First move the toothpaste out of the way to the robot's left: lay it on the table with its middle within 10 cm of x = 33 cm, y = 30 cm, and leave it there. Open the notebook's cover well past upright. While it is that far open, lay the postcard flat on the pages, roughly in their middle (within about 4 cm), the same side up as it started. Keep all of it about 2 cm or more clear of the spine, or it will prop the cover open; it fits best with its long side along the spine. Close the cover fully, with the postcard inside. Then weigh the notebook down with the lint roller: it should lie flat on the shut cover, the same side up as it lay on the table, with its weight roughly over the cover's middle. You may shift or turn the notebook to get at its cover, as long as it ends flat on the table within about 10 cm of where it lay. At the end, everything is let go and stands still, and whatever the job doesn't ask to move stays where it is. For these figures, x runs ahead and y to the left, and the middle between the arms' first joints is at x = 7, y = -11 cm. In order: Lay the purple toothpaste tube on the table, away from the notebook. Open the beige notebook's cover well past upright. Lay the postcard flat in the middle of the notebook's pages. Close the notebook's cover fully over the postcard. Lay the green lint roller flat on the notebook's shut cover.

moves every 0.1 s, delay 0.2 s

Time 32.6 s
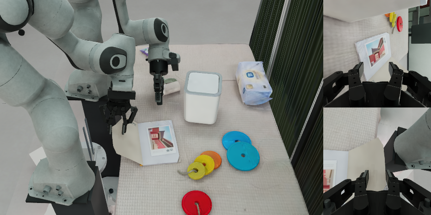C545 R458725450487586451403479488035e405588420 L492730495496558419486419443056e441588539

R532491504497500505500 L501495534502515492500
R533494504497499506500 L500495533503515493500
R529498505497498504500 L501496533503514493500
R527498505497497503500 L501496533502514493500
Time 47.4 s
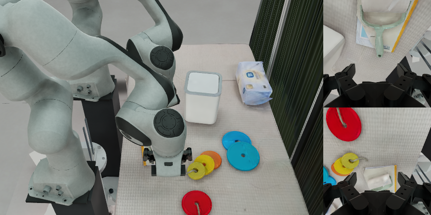C545 R500718411500593538400500500085e408587405 L490717475492592539408507463085e432588524

done
